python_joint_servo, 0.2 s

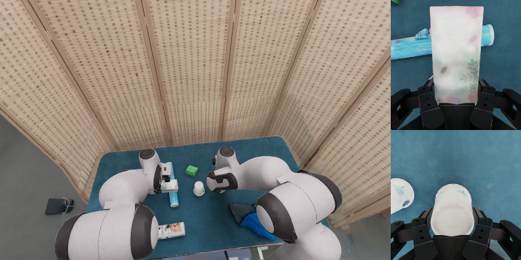R joints 17 8 2 -144 1 151 -30, 444 -101 97, -1 1 -100, 3 -100 -2, 57. L joints 1 -2 0 -149 0 147 45, 436 254 133, 0 0 -100, -100 -1 0, 54. Camera -45 49 1141, 66 -2 -75, -6 -100 -3
right.servo_j([0.292, 0.138, 0.029, -2.505, 0.024, 2.641, -0.519])
right.gripper.move(0.057)
left.servo_j([0.020, -0.039, -0.008, -2.605, 0.007, 2.565, 0.779])
left.gripper.move(0.054)

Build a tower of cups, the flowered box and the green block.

right.servo_j([0.316, 0.167, 0.028, -2.475, -0.010, 2.637, -0.452])
